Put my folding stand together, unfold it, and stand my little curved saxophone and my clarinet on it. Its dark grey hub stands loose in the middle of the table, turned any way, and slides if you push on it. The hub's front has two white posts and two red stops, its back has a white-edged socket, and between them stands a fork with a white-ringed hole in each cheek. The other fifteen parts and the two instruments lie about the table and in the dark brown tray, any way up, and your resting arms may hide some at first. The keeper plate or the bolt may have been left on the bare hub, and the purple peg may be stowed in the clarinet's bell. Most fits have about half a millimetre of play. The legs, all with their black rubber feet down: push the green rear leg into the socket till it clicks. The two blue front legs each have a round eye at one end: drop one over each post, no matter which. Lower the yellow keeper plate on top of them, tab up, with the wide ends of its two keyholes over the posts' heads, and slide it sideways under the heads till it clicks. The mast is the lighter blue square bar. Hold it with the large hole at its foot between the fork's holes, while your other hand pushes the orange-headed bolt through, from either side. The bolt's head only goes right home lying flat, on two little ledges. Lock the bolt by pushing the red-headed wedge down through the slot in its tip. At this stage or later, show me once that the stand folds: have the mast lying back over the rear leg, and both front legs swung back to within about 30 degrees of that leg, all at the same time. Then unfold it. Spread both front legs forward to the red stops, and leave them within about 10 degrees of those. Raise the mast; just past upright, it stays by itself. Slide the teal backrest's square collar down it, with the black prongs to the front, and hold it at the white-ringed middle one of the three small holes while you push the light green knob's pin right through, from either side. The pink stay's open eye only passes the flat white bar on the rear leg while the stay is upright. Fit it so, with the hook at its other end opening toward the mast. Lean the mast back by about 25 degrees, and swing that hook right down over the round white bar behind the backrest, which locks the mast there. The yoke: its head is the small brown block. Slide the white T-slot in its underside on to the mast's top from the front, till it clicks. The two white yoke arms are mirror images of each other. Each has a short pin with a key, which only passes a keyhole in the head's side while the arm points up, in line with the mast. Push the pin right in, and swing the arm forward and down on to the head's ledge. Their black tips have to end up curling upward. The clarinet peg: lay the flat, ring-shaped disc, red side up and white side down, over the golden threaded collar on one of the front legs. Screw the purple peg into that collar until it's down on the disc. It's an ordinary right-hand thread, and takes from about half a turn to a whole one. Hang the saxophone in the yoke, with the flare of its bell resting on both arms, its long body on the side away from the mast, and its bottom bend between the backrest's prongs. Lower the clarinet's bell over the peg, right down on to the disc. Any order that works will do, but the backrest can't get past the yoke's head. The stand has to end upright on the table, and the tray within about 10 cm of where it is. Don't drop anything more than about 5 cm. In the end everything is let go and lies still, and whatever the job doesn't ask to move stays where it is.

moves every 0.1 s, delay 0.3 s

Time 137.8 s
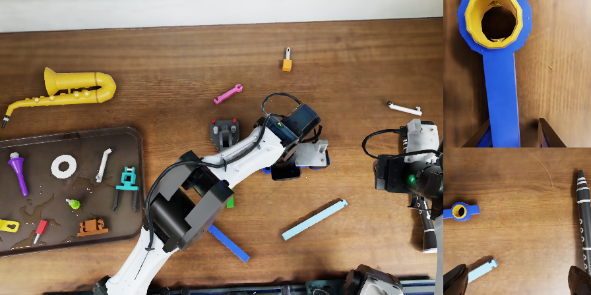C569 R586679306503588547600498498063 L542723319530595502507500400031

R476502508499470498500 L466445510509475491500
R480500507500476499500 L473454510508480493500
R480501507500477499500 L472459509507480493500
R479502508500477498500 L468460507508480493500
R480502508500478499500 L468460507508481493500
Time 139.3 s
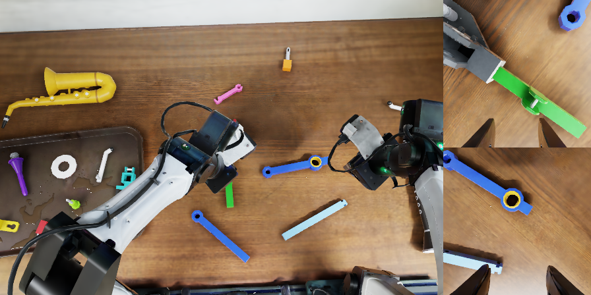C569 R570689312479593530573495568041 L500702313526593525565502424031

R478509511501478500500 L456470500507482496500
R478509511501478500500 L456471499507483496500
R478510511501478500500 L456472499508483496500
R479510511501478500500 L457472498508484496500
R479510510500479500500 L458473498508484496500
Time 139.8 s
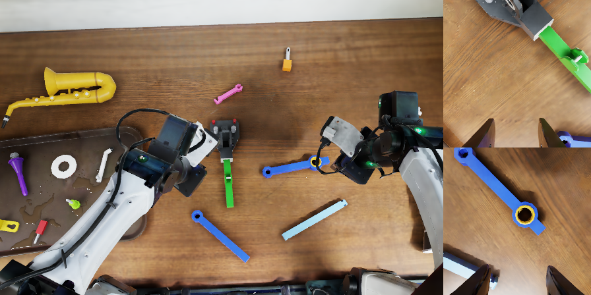C569 R564694315475594522556495583041 L482697311521592532580502441031

R479511510500478500500 L458473497508484496500
R480511510500478500500 L459474496508484496500
R481511509501479500500 L462474495508486496500
R485506507501484501500 L476478497507491497500
R485506506501484501500 L481479498507493497500
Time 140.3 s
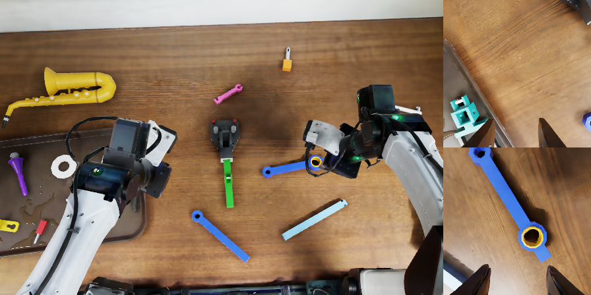C569 R559700318473595514536497593041 L464692309514591538592502461031

R485506507501484501500 L482480498507494497500
R484508506500484501500 L480477498508493497500
R486507505500485501500 L483477499509495498500
R487505505501487501500 L487478500509496499500
R489503505501490501500 L492479501508498499500
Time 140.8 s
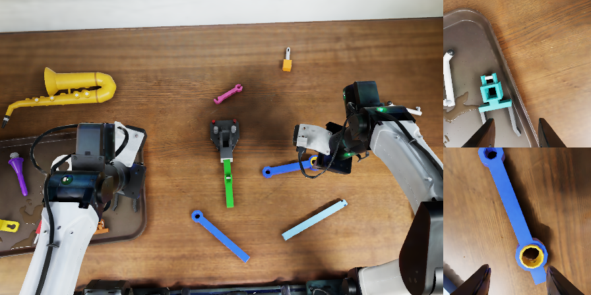C569 R555705319472596508519497598041 L452689307510591540597500477031

R489503505501490501500 L496481501508500499500
R489505505500489501500 L499481502508501499500
R488506504500488501500 L500480503508501500500
R488507504500487501500 L499480503508501500500
R488507504500487500500 L499480503508501500500
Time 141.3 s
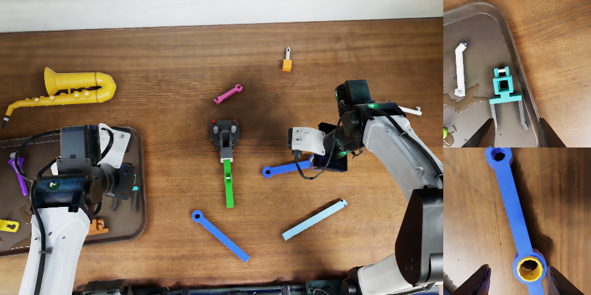C569 R553707320472596504509498600041 L448688306508591541598499482031

R489505504500489500500 L499482504507501500500
R491503503500492501500 L500487504505501500500
R493501503501494501500 L500491504504500500500
R494500503501495501500 L500494502
R494500503500495501500 L499496502
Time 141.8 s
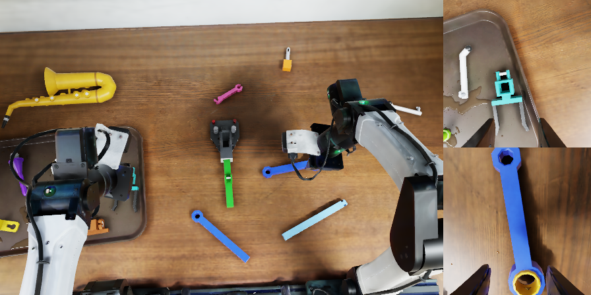C569 R551710321473596500499499600041 L448685306509589545598500481031

R494500502500496501500 L499498502
R494500501500497501500 L500499502
R496500500
R497500500
hold
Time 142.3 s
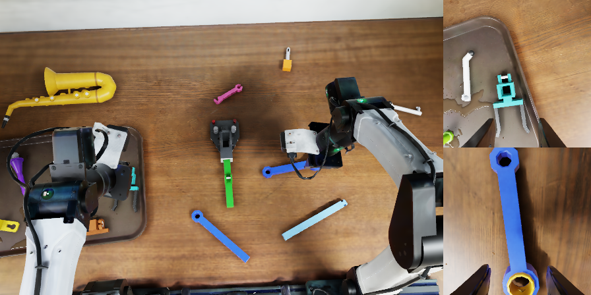C569 R551710322472596500495498600041 L448684307509588547598500481031

hold
hold
hold
hold
hold
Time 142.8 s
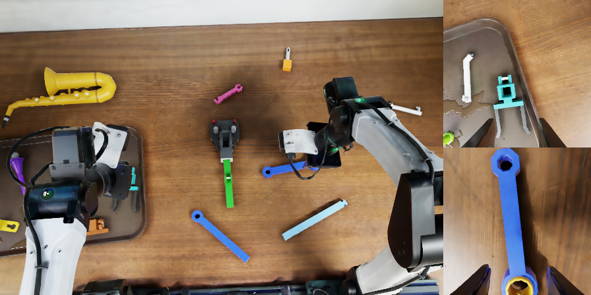C569 R550710322472596500494498600041 L448684307509587548598500481031

R497509498500496499500
R494517497500492499500
R495517496499493499500
R497519492498493499500
R498519491498493499500
R498520489498493498500
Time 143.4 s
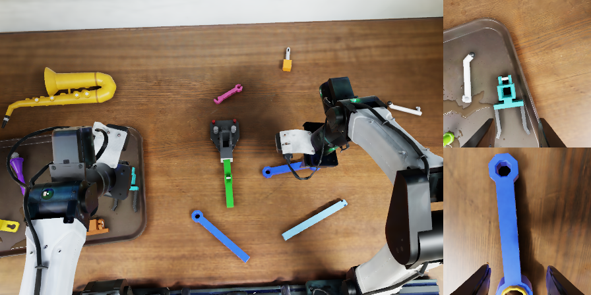C569 R548712322472596500490497599041 L448684307509587548598500481031

R499520488497495498500
R500518488497497498500
R502516489497499498500
R502516489497500498500
R502516489497500498500
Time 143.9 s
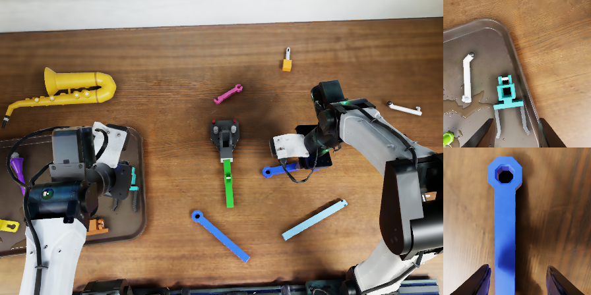C569 R546716323472596499482496598041 L448684307509587548598500481031

R502516488497500498500
R503513488497500498500
R504511488497501498500
R504509489497501498500
R504508489497501498500
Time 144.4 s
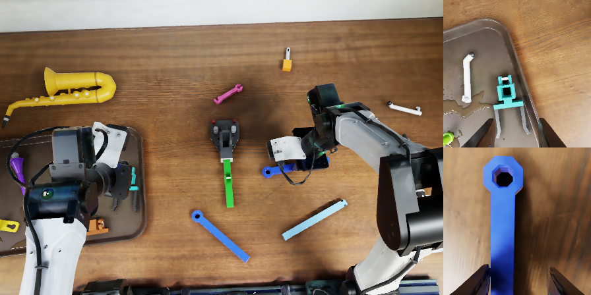C569 R545720323471596499481496598041 L448684307509587548598500481031

R504508490497501498500
R504508490497501498500
R504506492497501498500
R503504495
R502502498
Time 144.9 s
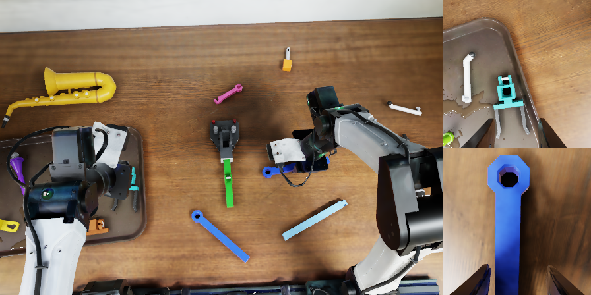C569 R545721322472596498481497598041 L448684307509587548598500481031

R502502498
hold
hold
hold
hold
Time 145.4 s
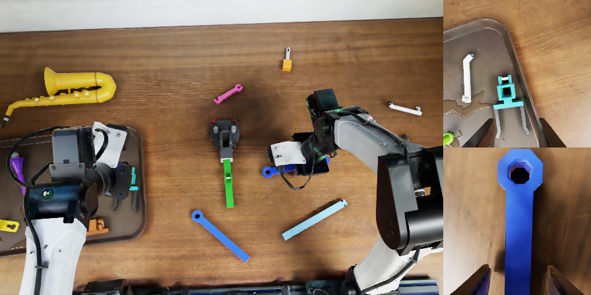C569 R545722320473596496481498598041 L448684307509587548598500481031

R500500500500500501467
R500500500500500501467
R500500500500500500485
R500499500500500500492
R500499500500500501492
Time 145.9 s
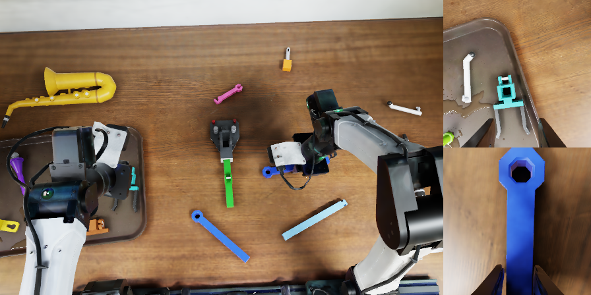C569 R546722320473596496481499598019 L448684307509587548598500481031

R500499501500500501492
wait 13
R499488500
R499477500
R495462503501504500490
R491448511505507500490
R488445515508515501490
R486448515508521501490
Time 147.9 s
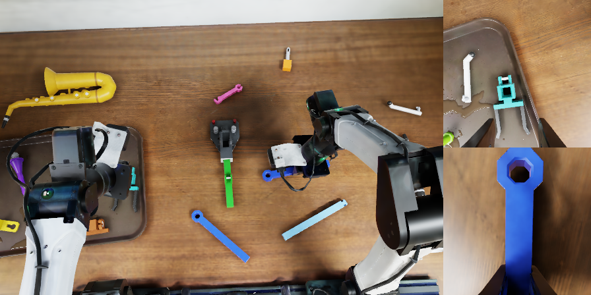C569 R545721317473596491481504598016 L448684307509587548598500481031

R485456511505526501490
R485460510504528501490
R483463511504529501490
R483464511504530501490
R483467512504531500490
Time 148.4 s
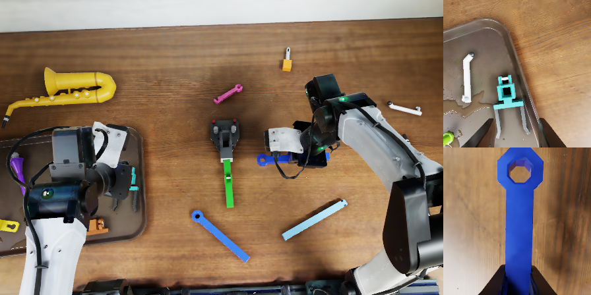C569 R540706321470595499499501600016 L448684307509587548598500481031

R484470512504532500490
R484473513505532499490
R484475515506532500490
R484478517507533500490
R485481516506533500490
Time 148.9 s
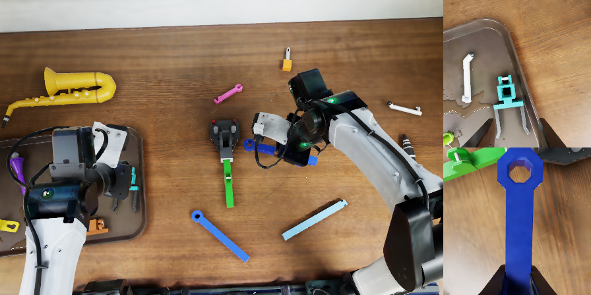C569 R531699321470595507530503595016 L448684307509587548598500481031

R485485516506533500490
R486488517507533500490
R487495517507533500490
R489502516505533500490
R492511513504533499490
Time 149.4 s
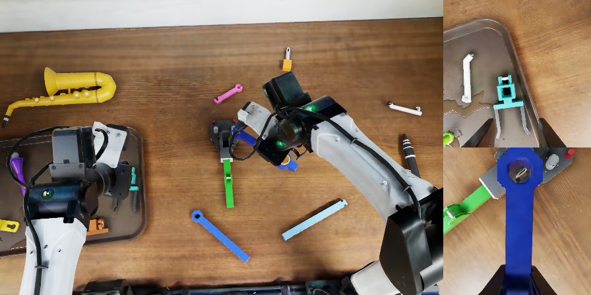C569 R522697324474595517560502580016 L448684307509587548598500481031

R494519511502534499490
R498525508502530498490
R503528505501526497490
R506526504501521496490
R506521504502515496490
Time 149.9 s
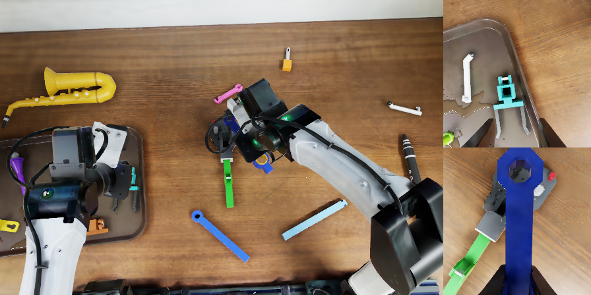C569 R514700328478593529583502556016 L448684307509587548598500481031

R507516504503510497490
R508514503503507496490
R508511502503505496490
R509513500502504495490
R509515499502504495490
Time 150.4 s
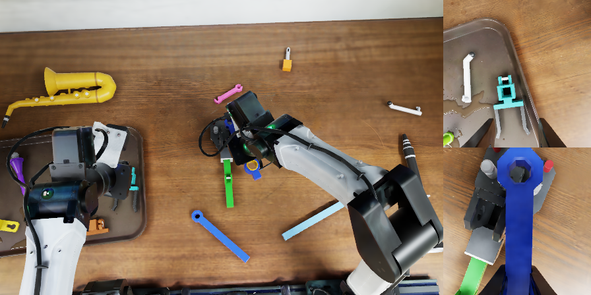C569 R512709329482593531591503541016 L448684307509587548598500481031

R510518498501504494490
R511520496500503494490
R511520495499503493490
R512519494498503493490
R512519493498503493490
